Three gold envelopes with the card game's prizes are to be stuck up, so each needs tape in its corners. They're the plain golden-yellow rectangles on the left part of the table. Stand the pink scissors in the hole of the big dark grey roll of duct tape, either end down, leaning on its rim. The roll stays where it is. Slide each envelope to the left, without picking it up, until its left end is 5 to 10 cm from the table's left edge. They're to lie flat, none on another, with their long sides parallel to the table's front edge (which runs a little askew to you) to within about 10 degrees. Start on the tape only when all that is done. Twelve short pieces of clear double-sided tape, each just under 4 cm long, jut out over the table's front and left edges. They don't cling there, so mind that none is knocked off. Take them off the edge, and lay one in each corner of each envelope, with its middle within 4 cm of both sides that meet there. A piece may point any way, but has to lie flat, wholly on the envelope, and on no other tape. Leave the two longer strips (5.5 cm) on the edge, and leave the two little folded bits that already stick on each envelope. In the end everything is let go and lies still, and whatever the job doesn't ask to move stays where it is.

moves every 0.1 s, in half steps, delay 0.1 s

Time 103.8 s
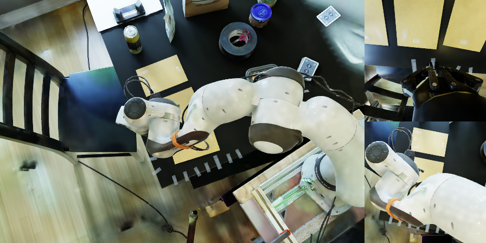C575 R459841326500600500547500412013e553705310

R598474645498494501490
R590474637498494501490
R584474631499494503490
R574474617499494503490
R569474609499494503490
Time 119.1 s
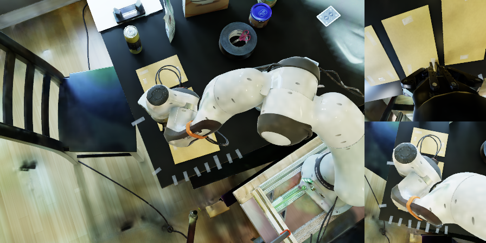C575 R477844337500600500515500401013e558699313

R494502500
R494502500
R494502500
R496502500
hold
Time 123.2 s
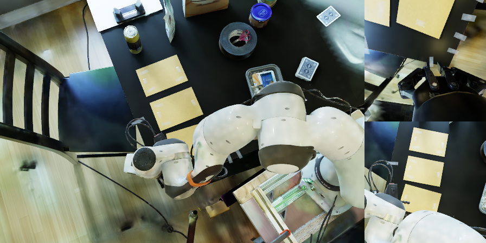C575 R467843287500600499561499421030e553699298

R497504508
R497500508
R498498507
R500500504
hold
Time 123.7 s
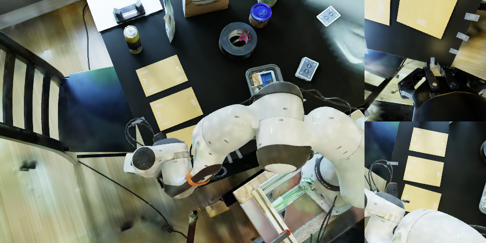C575 R467844288500600499562499421030e552700298

hold
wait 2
R504504499
R504506499
R504510500
R504510500
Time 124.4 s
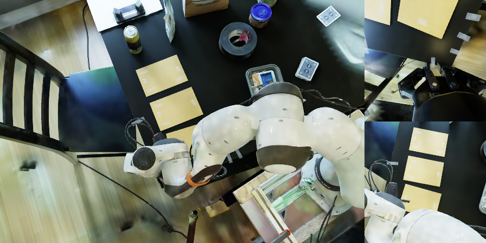C575 R467844288500600499562500422030e552700298

R504510500
R502508499
R502504499
hold
hold
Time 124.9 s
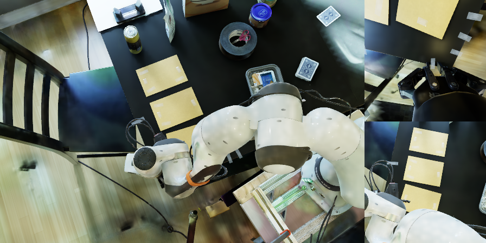C575 R467845288500600499562500422030e552701298

hold
R500500500500500500479
R500500500500500500479
R500500500500500500482
R500500500500500500492
hold
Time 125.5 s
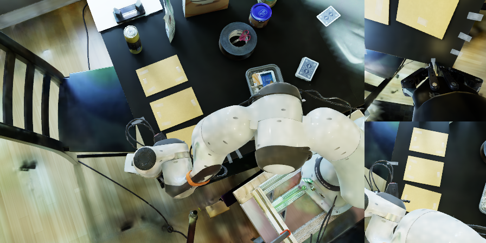C575 R467845288500600499562500422013e552700298

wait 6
R502486499
R502472499
R505458509
R511446517500502500490
R534444556499506498490
R557448589499510496490
R576460615499512496490
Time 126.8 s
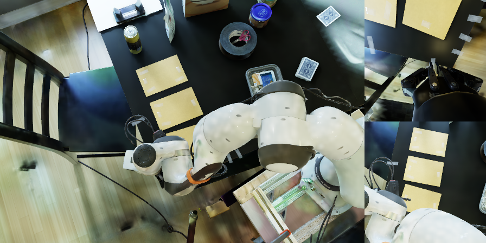C575 R466841292498600500561501421013e554698299

R583468623499514496490
R580478609497512497490
R572484595497510499490
R561492575497508499490
R552498564498508501490
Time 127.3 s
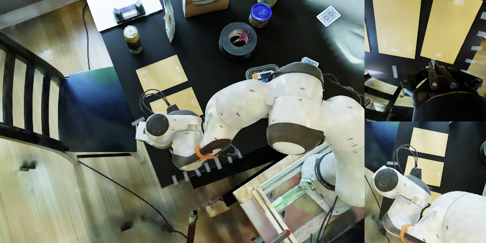C575 R478840315500600501554501416013e560693308

R536508540496506501490
R526516524
R515516507
R508516499
R502512495
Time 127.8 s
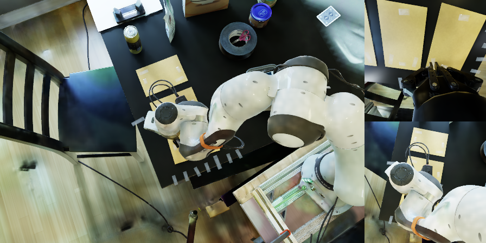C575 R484843323500600501552500414013e562693311

R501506497
hold
hold
hold
R500504500
R500508500
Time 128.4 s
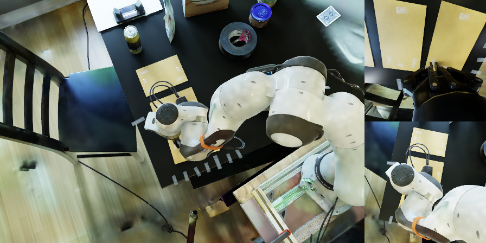C575 R484844323500600500552500414013e561694312

R501508497498502501514
R501506497498502501512
R499504498498502501512
hold
hold
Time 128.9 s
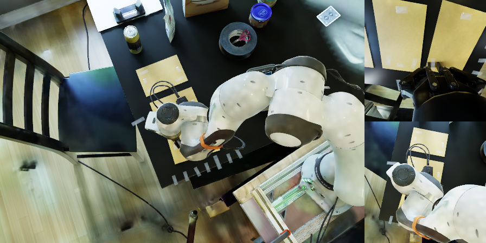C575 R484845323500600500552500414025e561694312

hold
hold
hold
hold
hold
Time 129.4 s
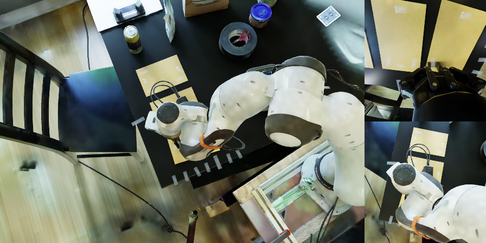C575 R484845323500600499551500414025e561694312

hold
R499486498
R499472498
R501458487502488499500
R502446476502476499500
R508446437501444497506
R519450403501418497506
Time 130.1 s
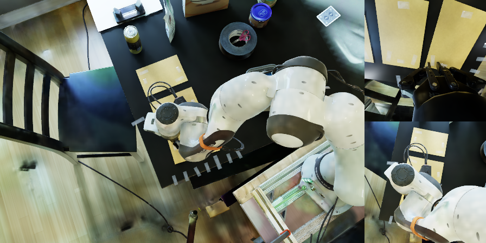C575 R482843322498600499555500416025e561693311

R527462379502398495505
R531470373504390494500
R532476377507386495500
R531480384507386497500
R527488398507392497500
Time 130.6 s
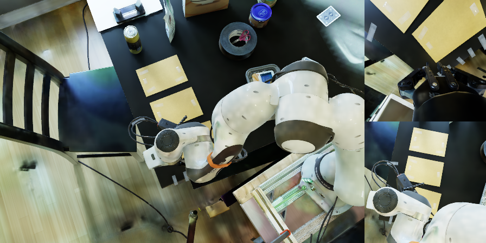C575 R483839296498600497595501469031e562690307

R523492408507400497500
R517506438507420497500
R512522459507436497500
R507528485506458498500
R502528499504476499500
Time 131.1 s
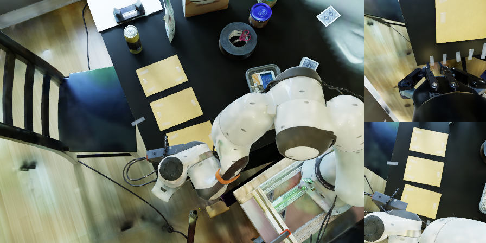C575 R486841278500600498597501524031e561690304

R495518508504488499500
R488508513504494500500
R486500514
R486496514
R486496514
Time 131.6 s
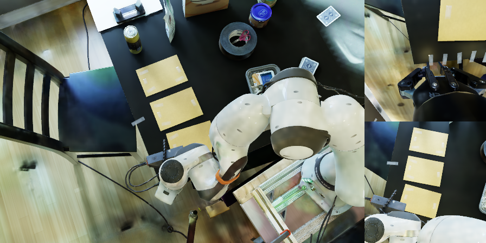C575 R488844277501600498595500530031e559693304

R488496513
R492498512
R497500508
R500500506
hold
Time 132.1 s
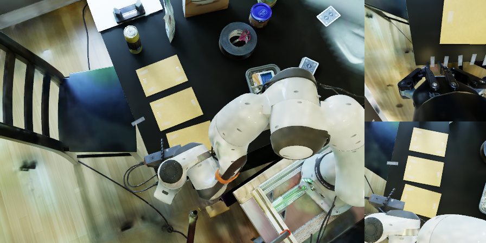C575 R486844278500600499595500532031e559693305

hold
hold
hold
R500498496
R500498496
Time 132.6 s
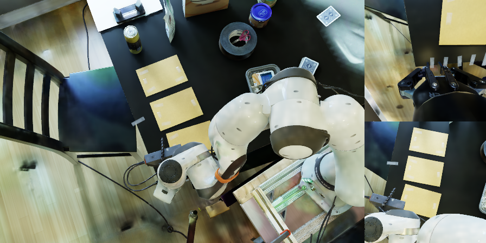C575 R486844279501600500595499531031e559693305

R500498496
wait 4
R498504501
R496508501
R496512501
R496512501
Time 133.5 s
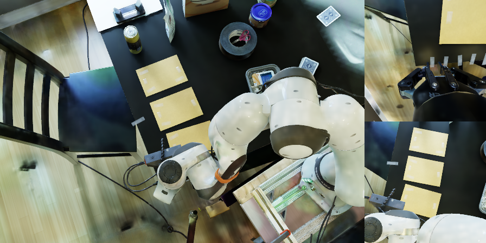C575 R486844279501600500595499531031e559693305

R496512501
R496510501
R495508504
R495506504
R495504504
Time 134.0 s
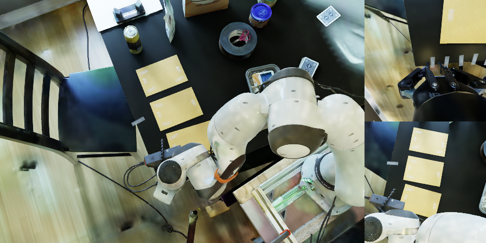C575 R486845278501600499595499531031e558694305

R495502504
R497502503
R497502503
R497502503
hold
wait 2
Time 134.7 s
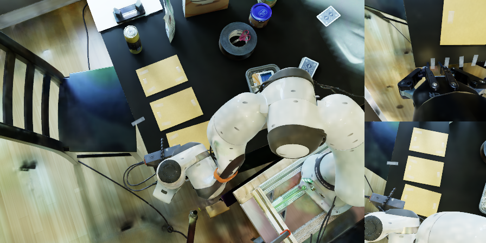C575 R486846279501600500595499531031e558695305

hold
hold
hold
hold
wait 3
R499500498498502501478
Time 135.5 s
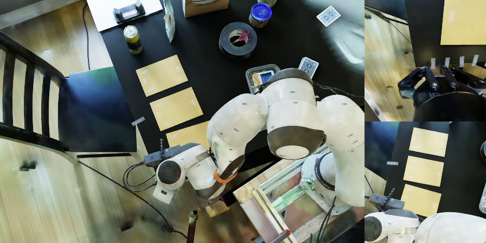C575 R485846279501600500595499531031e558695305

R501500497498502501478
R502500499498502501481
R502500499498500501491
hold
hold
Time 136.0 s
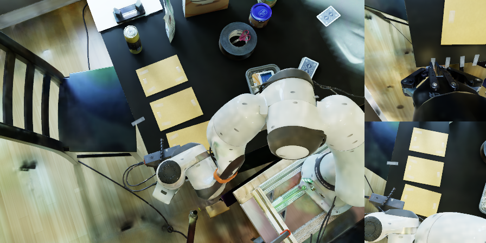C575 R485845279500600500595500531013e558694305

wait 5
R502486499
R502472499
R504458505500514500490
R507446512500530500490
R513444534501558497490
R521446550501582497490
R529458566501596497490
R533468575503602497490
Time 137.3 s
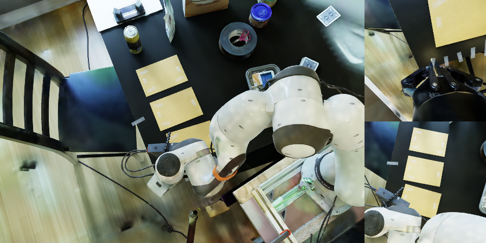C575 R484840283499600498600501501013e561691305

R533478575503606497490
R531484572501608497490
R529494564501606497490
R526502557501602497490
R522512536501582497490
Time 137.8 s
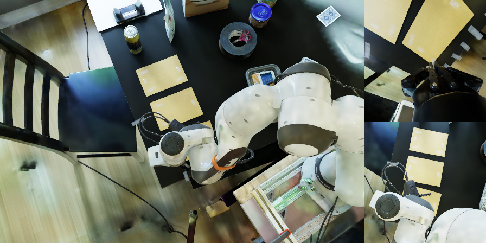C575 R487840299499600499578500437013e563688305

R517520517501564497490
R513520499501540497490
R509520490501522497490
R507516489499510498490
R505510490
